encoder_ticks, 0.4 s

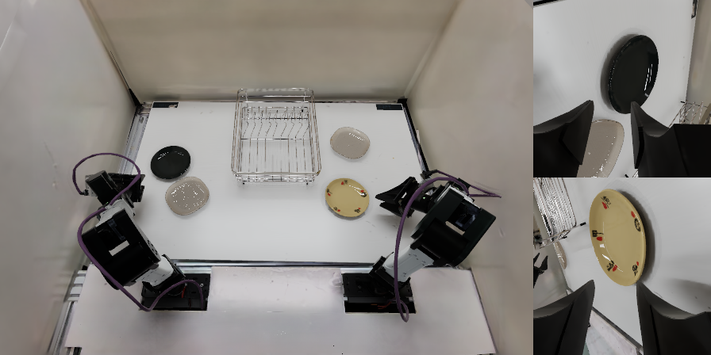R joints -43 91 44 -36 -57 -3, 257 -357 78, 62 55 -55, -27 -51 -82, 41. L joints 39 80 34 7 17 -55, 325 460 89, 77 22 -60, 64 -20 74, 39. Camera -168 19 952, 51 1 -86, 0 -100 -1
1554,3081,2552,1633,1405,2011,41,2491,2954,2436,2124,2247,1424,39

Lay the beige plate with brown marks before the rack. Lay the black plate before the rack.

1562,3081,2543,1680,1391,1996,40,2455,3065,2445,2212,2281,1412,40
